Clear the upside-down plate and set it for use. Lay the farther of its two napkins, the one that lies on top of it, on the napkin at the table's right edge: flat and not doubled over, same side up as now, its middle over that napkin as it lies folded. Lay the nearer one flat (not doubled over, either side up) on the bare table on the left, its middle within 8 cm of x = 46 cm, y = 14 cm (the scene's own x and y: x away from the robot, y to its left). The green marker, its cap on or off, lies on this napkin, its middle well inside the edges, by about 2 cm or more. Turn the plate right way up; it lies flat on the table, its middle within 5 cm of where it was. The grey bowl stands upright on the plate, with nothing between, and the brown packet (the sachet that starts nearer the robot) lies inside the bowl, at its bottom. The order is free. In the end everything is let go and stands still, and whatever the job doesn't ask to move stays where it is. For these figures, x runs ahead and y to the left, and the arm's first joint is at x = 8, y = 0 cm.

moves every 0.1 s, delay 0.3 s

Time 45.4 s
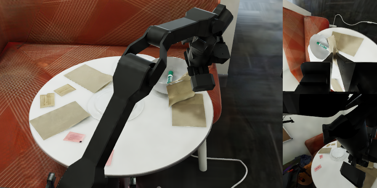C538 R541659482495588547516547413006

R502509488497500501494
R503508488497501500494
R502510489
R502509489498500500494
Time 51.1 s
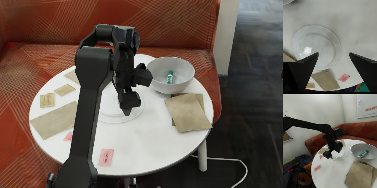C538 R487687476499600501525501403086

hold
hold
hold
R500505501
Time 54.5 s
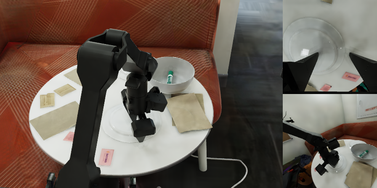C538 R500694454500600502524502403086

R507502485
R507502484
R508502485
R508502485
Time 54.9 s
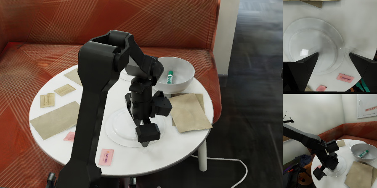C538 R503694450500600502524502403086

R507502485
R506502485
R507503484
R507502485
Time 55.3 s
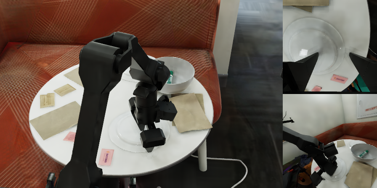C538 R506694445500600502524502403086

R507502485
R507502484
R507502484
R506502484
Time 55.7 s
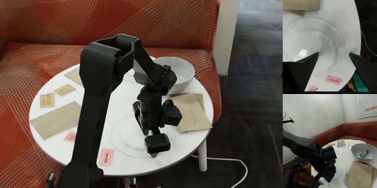C538 R509694440500600502524502403086

R505502484
R503502489
R502503490
R502502488
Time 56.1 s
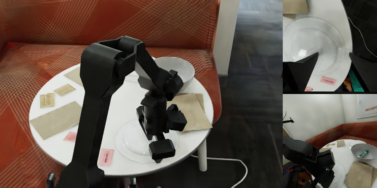C538 R512694435500600503524502403086

R502502488
R501502489
R502502490
R502502490
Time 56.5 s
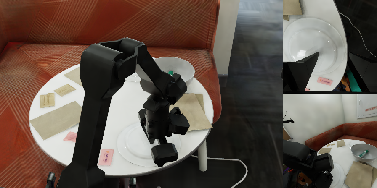C538 R513694431500600503524503403086

R501502491
R501501491
R501502491
R500502492
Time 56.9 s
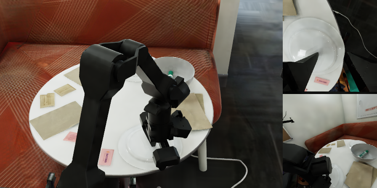C538 R514694428500600503524503403086

R501502492
R501502493
R500502493
R500496495
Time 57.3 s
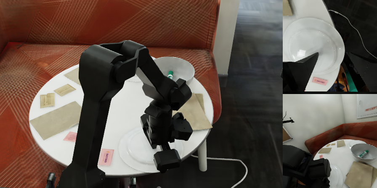C538 R515694426500600503524503403086

R499490495
R500493497
R500497500
hold
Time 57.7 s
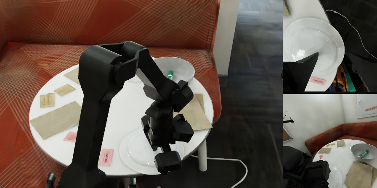C538 R515693424500600501524501403086

hold
hold
hold
R500501501506499501500
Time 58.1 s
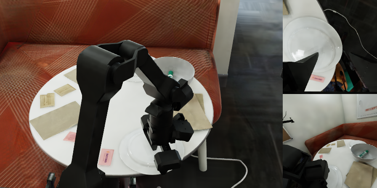C538 R515692423499600500524500403086

R500503502513499503500
R499504503517500504500
R498504503518500504500
R499504503518499504500
R499503503518499504500
R499504504516499504500
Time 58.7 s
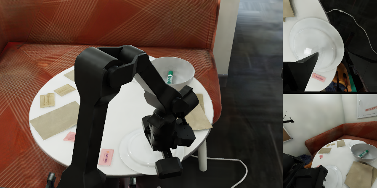C538 R515693424496598517524518405086

R498505505514500504500
R498506507508499502500
R498507509503500500500
R498508510
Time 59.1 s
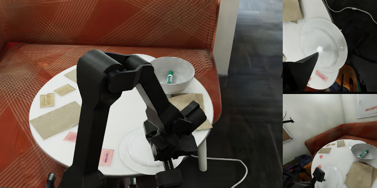C538 R514695425490591540522541411086

R498508510
R499506505500500501460
R501503500500500500460
R500503496500500501460
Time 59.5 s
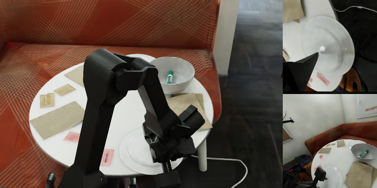C538 R513698429489589544522545414086

R500504494498500500460
R500500494498500500460
R500496494498500500460
R501494494
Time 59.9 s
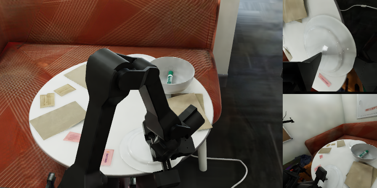C538 R513698431488587547522549416067

R500492495499501500460
R500492495499501500460
R499491495499500500460
R499488498499500500460
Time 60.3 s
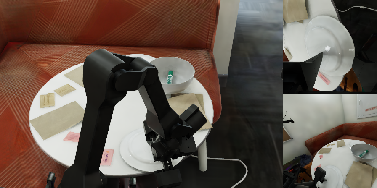C538 R514696429489588546523548415061

R499487498499500501460
R499488497498500501460
R499488498499500500460
R499489499499500500461
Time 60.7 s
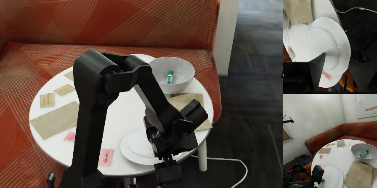C538 R514691428489588547523548415045

R499489499498500500464
R499489500498501500466
R498489501499501500468
R498489501499500500470
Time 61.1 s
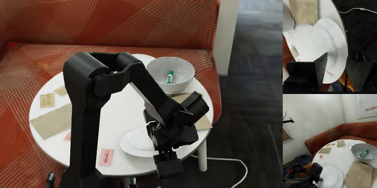C538 R514685429488587547523549416034

R498489502498500500472
R498489503498500500474
R498490503499500500476
R498490504499500501477
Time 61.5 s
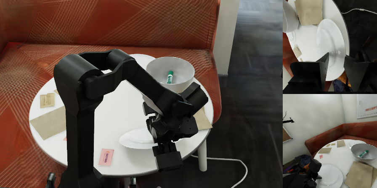C538 R514680430489588547523548415026

R498490505499500501479
R497490505499500500481
R498490505499501500482
R498491506499501500483
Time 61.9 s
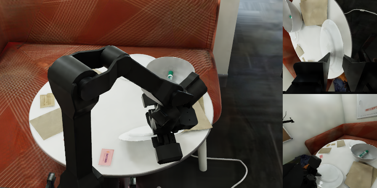C538 R513675432488588547523548415020

R497491507499500500484
R497491507499500500485
R498491507499500500486
R498491508499501500487
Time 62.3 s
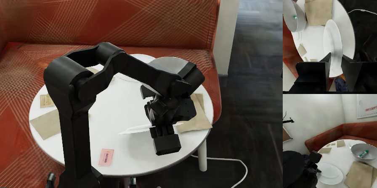C538 R512670435489588546523548415016

R497492508499501501488
R497493509499500500489
R497493509499500500490
R497494509499500500491
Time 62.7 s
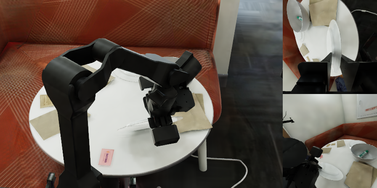C538 R511666439489588546523548415011

R497494510499500501492
R497495510499500501493
R497494511499501500494
R497496509499501500495
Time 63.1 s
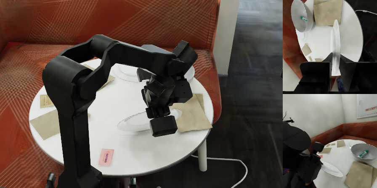C538 R510662443489588546523548415007

R497496508499500500495
R498497507
R498494508
R498491509
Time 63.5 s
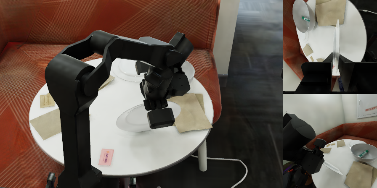C538 R509660447489589545522546414005

R498490509
R497490508
R497490509
R498489509
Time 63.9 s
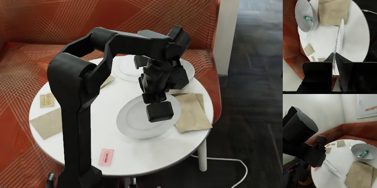C538 R508658450489589544523546414003

R499493505
R499498501
hold
hold
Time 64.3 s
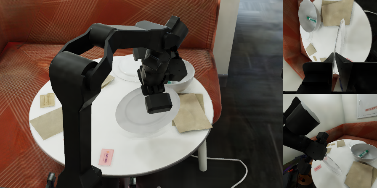C538 R507654453489589544523545414003

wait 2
R498496502502494496498
R495492505504487492498
R493494506505483490498
R494497506505484489498
R494500505504484489498
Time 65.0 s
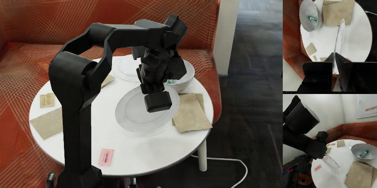C538 R506653454489589545527546415003

R494501505504484489498
R494501506504484489498
R494501506505484489498
R494502505504484489498
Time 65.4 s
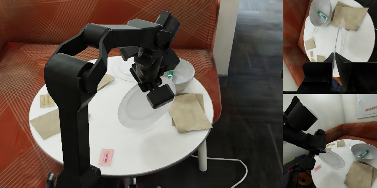C538 R504652456491587548553545428003

R494502506504485488498
R493502506504485488498
R494503505504485488498
R494503505504485488498
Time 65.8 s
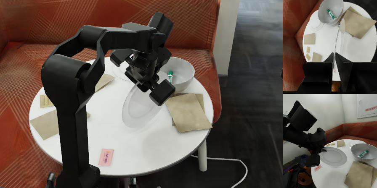C538 R501653458492585552573540445003

R494502506504485487498
R494503506503485487498
R494505505503485487498
R494506505503485487498
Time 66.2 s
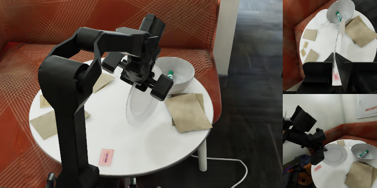C538 R499654460495583555589529464003

R494505506503485487498
R493505506503485487498
R494506505503486487498
R494507505503485487498
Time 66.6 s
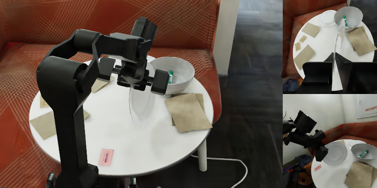C538 R497656463497581558598514486003

R494508505502486486498
R493509505502486486498
R494510505502486486498
R494510506502486486498
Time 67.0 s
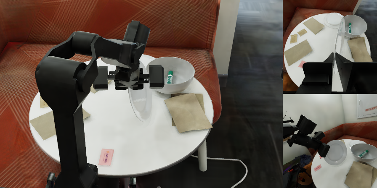C538 R494659465499579561600497507003

R495510506502486486498
R494511506502486486498
R494511505502487486498
R493512505502487486498
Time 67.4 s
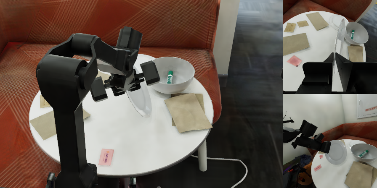C538 R491663467501577564594477526003

R495512505501487486498
R494512505501487486498
R494512505501487486498
R495512505501488486498
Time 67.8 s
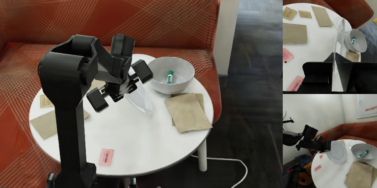C538 R489667469503575566581460542003

R495511505501488485498
R494512504501488486498
R494512505501488486498
R495513505500489487498
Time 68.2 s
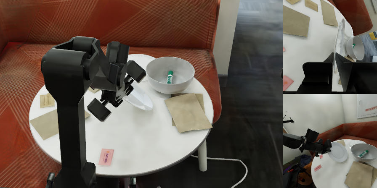C538 R487672471505573568564445554003

R495513504500490488498
R497513503501490488498
R499514501501489488498
R500513501500489487498
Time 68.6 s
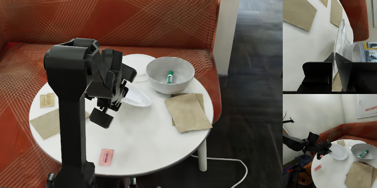C538 R485677473507571570543435563003

R500512500500488486498
R499512500500491489498
R500512501500494491498
R500508502500497496515
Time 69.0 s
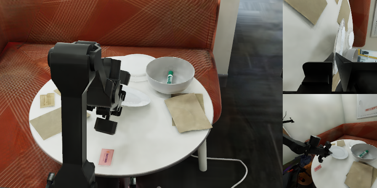C538 R484682473508569572521429567003

R500503502501499499515
R500502502501500500530
R500502503500500500514
R500501503500500500525
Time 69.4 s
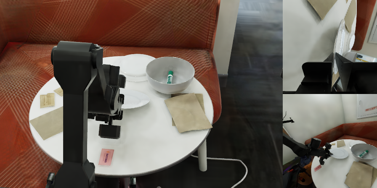C538 R484686474509568573508427568012

R500500503501500500515
R500501503501500500524
R500501503500500500515
R500501503500500500525
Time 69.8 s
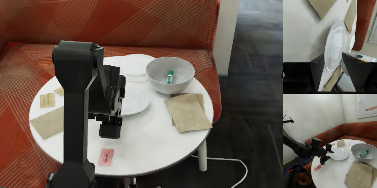C538 R484687475509568573508427567049

R499501503501500500515
R499501497500500500507
R499501491
R498500488
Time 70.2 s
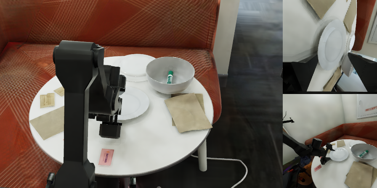C538 R484687476509568573508426567083

R498500487
R499499492
R499496494
R499494492
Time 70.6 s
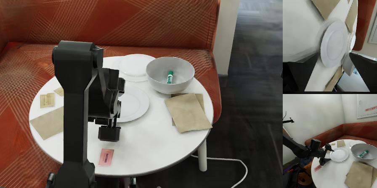C538 R484688472509568573508427567086

R499491493500500500460
R499489495500500500460
R499488496500500500470
R499488496500499500492
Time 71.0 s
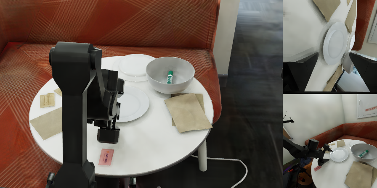C538 R483686469509568573508426567078

R500488496500500500507
R499488496
R500493498
R500498500
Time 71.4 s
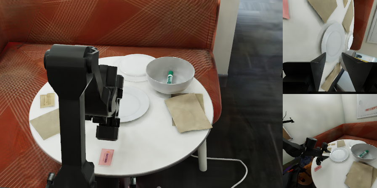C538 R483681468509567573508426567041

hold
hold
R500499502
R503500505
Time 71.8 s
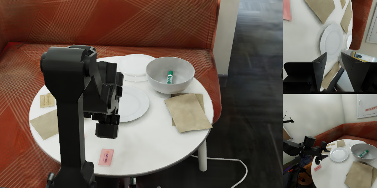C538 R483678467509567573508426567039

R505501510498501500500
R508500515496501501500
R511500519495502501500
R514500522494503501500
R516499525493503501500
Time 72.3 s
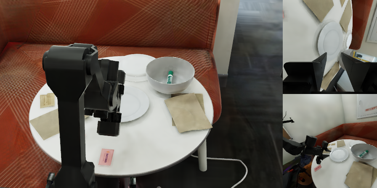C538 R485678470509569572509427568039

R519499525492503501500
R521499525492504501500
R522499525492504502500
R523499523491504502500
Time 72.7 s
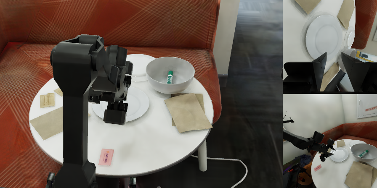C538 R490678479511575566513434574039

R524497521491504502500
R524497519491504502500
R523497516491504502500
R523498512491504503500
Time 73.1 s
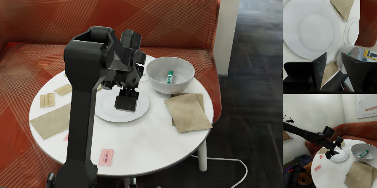C538 R499678489513582555518443580039

R522497509492504503500
R520497506492503502500
R519497503493503502500
R517497501493503502500
